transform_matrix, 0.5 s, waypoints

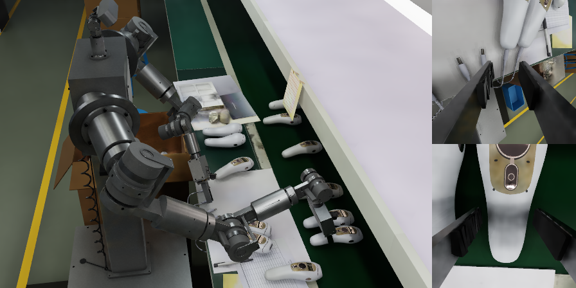R 697 -324 44, 33 0 -94, 3 -100 0, 59. L 286 -128 99, 22 -57 -79, -24 -82 52, 28. Camera 103 -1553 1337, 12 82 -56, 99 -14 0
right matrix: 0.942 0.026 0.334 0.697 0.026 -1.000 0.004 -0.324 0.334 0.005 -0.943 0.044; gripper: 0.059
left matrix: 0.945 -0.239 0.222 0.286 -0.074 -0.819 -0.569 -0.128 0.317 0.521 -0.792 0.099; gripper: 0.028

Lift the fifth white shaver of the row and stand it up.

right matrix: 0.942 -0.037 0.332 0.587 -0.033 -0.999 -0.017 -0.308 0.333 0.005 -0.943 0.088; gripper: 0.058
left matrix: 0.945 -0.238 0.222 0.286 -0.073 -0.820 -0.568 -0.128 0.318 0.521 -0.792 0.099
